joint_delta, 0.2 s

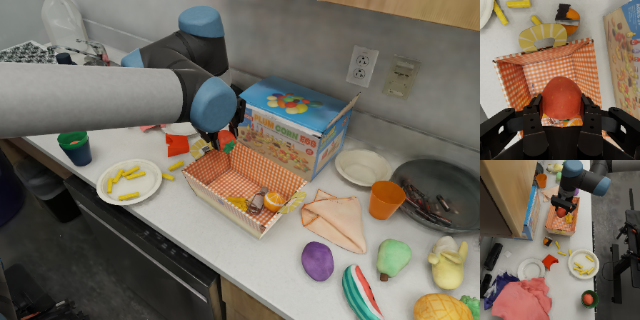R joints -196 -82 102 -118 -90 -89, 578 -23 186, 14 -4 -99, 95 -29 15, 42. Camera 105 -404 672, 60 43 -68, 58 -82 0

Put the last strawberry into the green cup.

R579510491514501595460
